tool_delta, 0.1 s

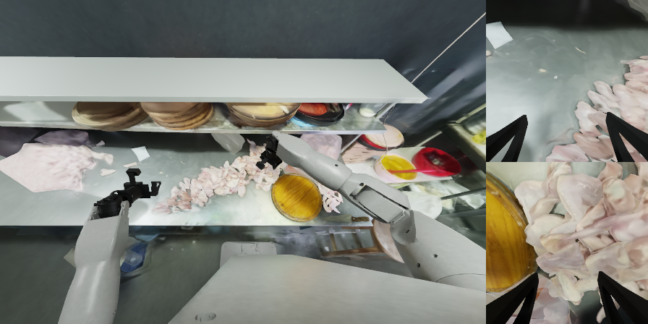R 166 705 409, 7 99 -8, -67 11 73, 67. L -460 639 261, -1 71 71, 100 1 0, 89. Base. Head 0 58. Camera 821, 1 85 52, 100 -1 0

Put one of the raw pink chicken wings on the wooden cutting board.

R498499501500500500501 L500500500500500500500 B500500500
